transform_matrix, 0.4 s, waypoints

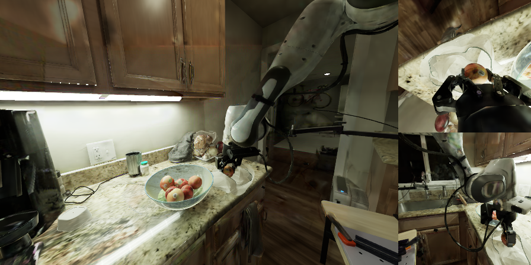R 527 -186 70, 16 -9 -98, 65 76 4, 64. Camera 324 394 397, 52 -84 -18, -85 -52 -5
matrix: -0.739 0.653 0.165 0.527 0.648 0.756 -0.089 -0.186 -0.182 0.041 -0.982 0.070; gripper: 0.064

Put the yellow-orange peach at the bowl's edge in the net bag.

matrix: -0.725 0.666 0.175 0.550 0.657 0.745 -0.112 -0.207 -0.205 0.034 -0.978 0.027
